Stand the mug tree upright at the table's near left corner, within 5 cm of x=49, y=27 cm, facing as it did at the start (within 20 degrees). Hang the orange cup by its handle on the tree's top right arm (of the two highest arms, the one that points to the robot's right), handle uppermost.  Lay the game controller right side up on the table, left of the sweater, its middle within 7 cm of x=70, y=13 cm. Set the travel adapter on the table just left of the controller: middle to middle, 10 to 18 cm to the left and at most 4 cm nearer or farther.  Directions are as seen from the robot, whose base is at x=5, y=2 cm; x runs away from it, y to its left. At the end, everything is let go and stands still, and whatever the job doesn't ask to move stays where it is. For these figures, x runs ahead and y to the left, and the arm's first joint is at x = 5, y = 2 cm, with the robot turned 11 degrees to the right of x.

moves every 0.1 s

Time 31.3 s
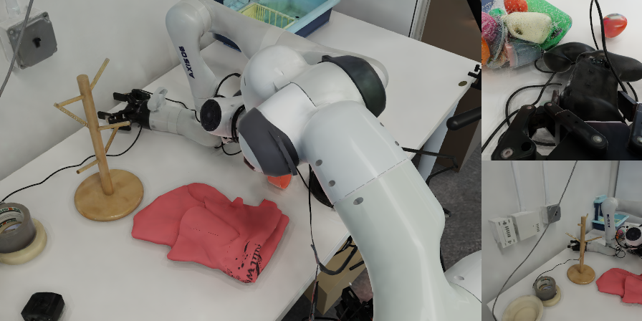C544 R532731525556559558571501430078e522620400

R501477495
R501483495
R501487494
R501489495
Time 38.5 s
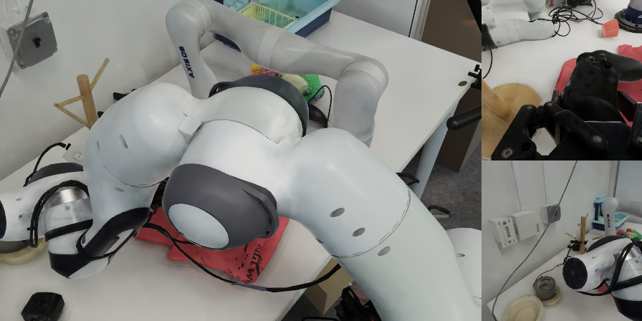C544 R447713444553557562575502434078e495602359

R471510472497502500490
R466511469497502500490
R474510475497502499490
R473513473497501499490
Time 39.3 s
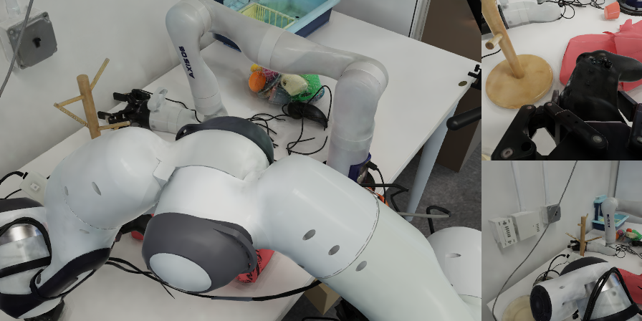C544 R428719430553557563575503434078e487615354

R471529471497502499490
R481523480496502499490
R486523484496502500490
R489521487496502500490
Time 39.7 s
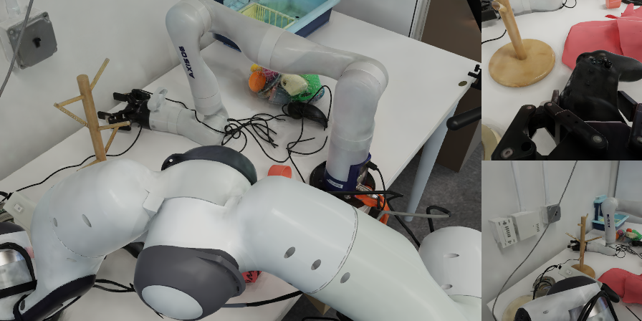C544 R422725425553557563576503435078e484624352

R491520488496502500490
R492519487496502499490
R495518488496502499490
R497516490496502499490
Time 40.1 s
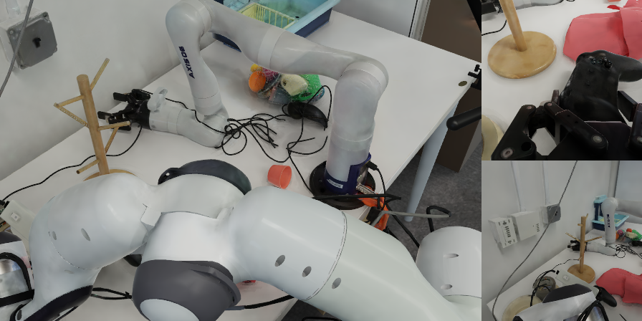C544 R420730424553557563575503434078e482629352

R499515491496502499490
R500514492496502499490
R500511492496502500490
R500510492496501500490
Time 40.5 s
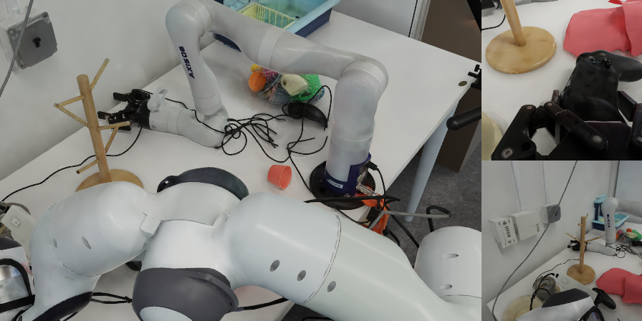C544 R420733424553557563575503434078e482633352

R501509492496501500490
R501508492496502500490
R500507492496502500490
R500507492496502500490
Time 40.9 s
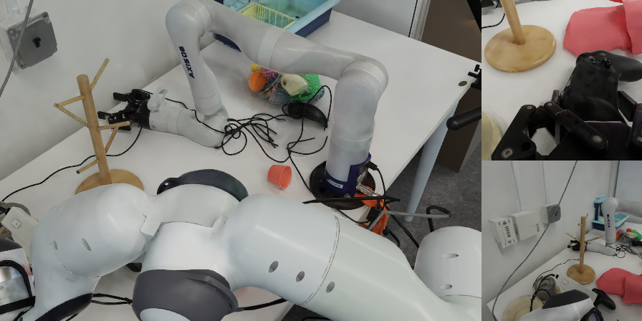C544 R419734423553557563575503434078e482633352

R501506493496501500490
R502505492496501500490
R502505492496501500490
R501504493496501499490
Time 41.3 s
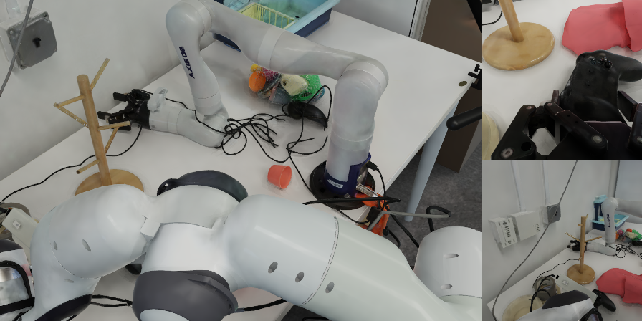C544 R420735422553558562574502433078e482634352

R501503496497500499490
R500502498498500499514
R500501500499500499510
R500500500499500499510
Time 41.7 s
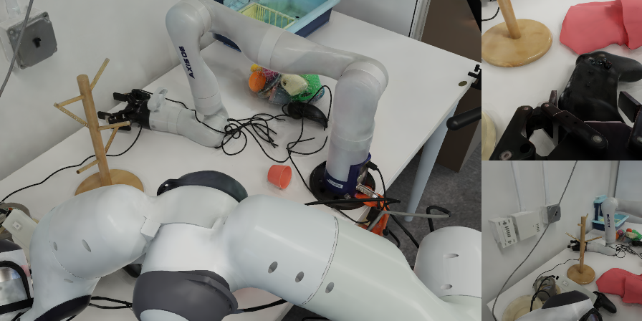C544 R420735422554559560574501433085e482634352

R500501500499500500505
R500503500
R501504500
R501503500
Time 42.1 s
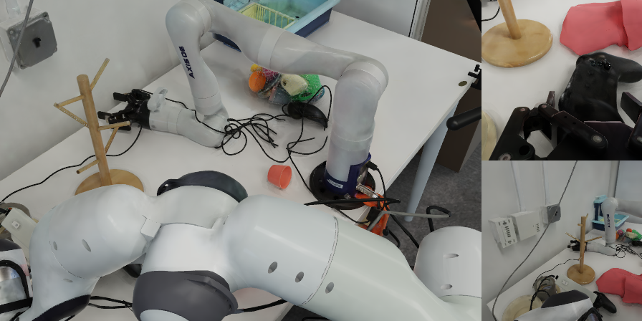C544 R420735421554559560574500433088e482634352

R500503500
hold
hold
hold
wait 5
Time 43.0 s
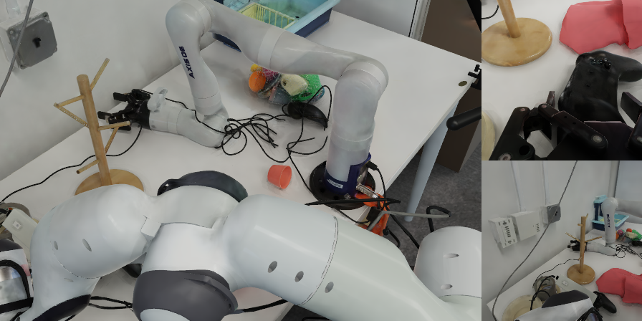C544 R420735421554559560574500433088e482634352

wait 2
R500494500
R499489499
R498474497
R498460495
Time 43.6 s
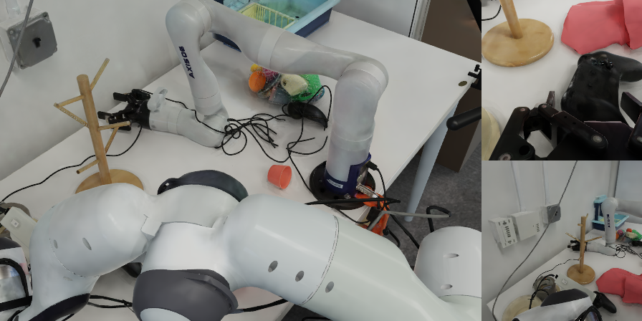C544 R419734422553560560574501433088e482634352

R502444495498501501500
R508434495495502502500
R519429498490504506500
R529428501486506509500
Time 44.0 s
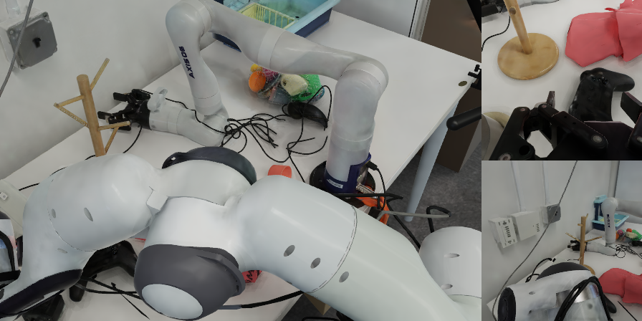C544 R416717422551565556572503431088e485621353

R536429505482507513500
R540431507481507515500
R542433506481506517500
R543436503481506517500
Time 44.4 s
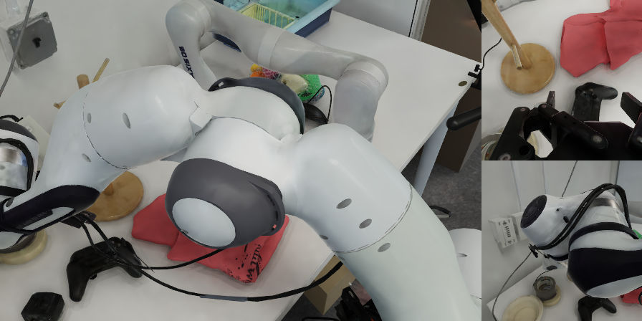C544 R422696428542582538565502424088e498599359

R540441504482506517500
R537444506483505517500
R532450515484505518500
R527455523484505519500
